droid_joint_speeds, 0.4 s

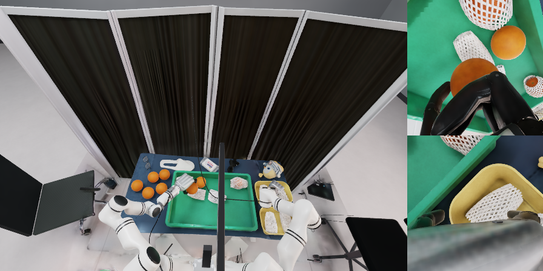R joints 59 -60 20 -94 42 63 -56, 469 -375 126, 18 38 -91, 74 -66 -13, 86, tips -16 76 137, -22 149 140, -26 81 85, -45 81 83, -54 83 61. L joints -50 -70 -12 -99 64 45 31, 446 122 143, -1 -42 -91, 77 -58 26, 74, tips 15 80 132, 28 142 140, 27 81 82, 47 80 82, 56 81 61. Camera -63 30 1229, 67 3 -75, 7 -100 2

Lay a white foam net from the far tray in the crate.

[-0.16, -0.02, 0.03, 0.90, 0.66, -0.29, -0.53, 0.06, 0.000, 0.000, 0.000, 0.000, 0.000, 0.000, 0.000, 0.000, 0.000, 0.000, 0.000, 0.000, 0.000, 0.000, 0.000, -0.49, -0.37, -0.13, 0.61, -0.19, -0.34, -0.12, 0.48, 0.000, 0.000, 0.000, 0.000, 0.000, 0.000, 0.000, 0.000, 0.000, 0.000, 0.000, 0.000, 0.000, 0.000, 0.000]
